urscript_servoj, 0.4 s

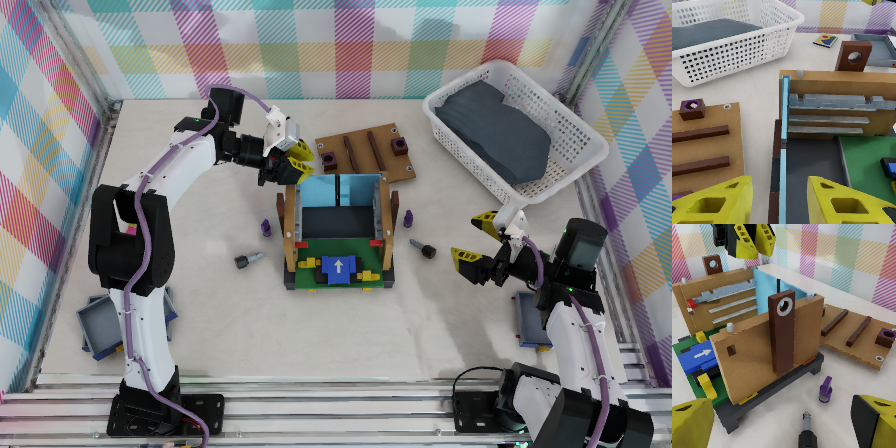R joints -18 55 23 -1 -69 -31, 259 -228 190, 59 78 -21, 80 -60 0, 68. L joints -13 118 95 -36 64 56, 423 52 190, 1 -93 -37, -100 -2 2, 27. Camera -159 -6 967, 50 1 -87, -1 -100 -1
servoj([-0.3223, 0.9529, 0.4000, -0.0201, -1.2009, -0.5346]) # right
rq_move(68) # right
servoj([-0.2309, 2.0673, 1.6664, -0.6356, 1.1255, 0.9756]) # left
rq_move(180) # left

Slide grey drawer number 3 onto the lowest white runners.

rq_move(66) # right
servoj([-0.2254, 2.0468, 1.6711, -0.6503, 1.1326, 0.9855]) # left
rq_move(178) # left
